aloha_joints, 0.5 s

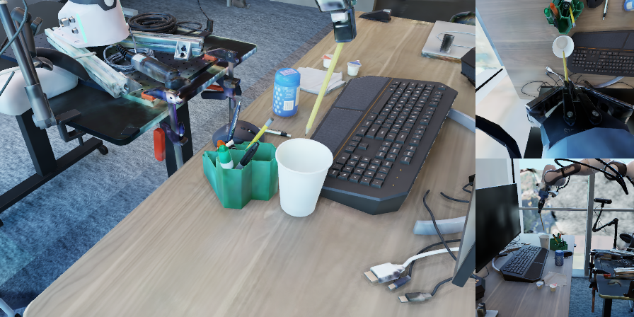R joints -15 39 -6 -71 10 124 -27, 768 -242 308, 26 1 -97, -5 100 -1, 7. Camera 914 -705 476, -43 66 -61, 84 54 0
[-0.254, 0.681, -0.106, -1.233, 0.170, 2.164, -0.468, 0.08]

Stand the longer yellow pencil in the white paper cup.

[-0.258, 0.718, -0.106, -1.175, 0.185, 2.133, -0.479, 0.00]
